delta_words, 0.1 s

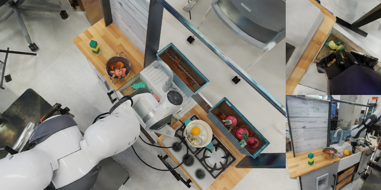R 64 1130 188, -16 98 -14, -95 -12 28, 14. Camera 1064, 0 96 29, 100 0 0

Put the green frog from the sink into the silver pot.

R left 1 up 3 near 1 close 14
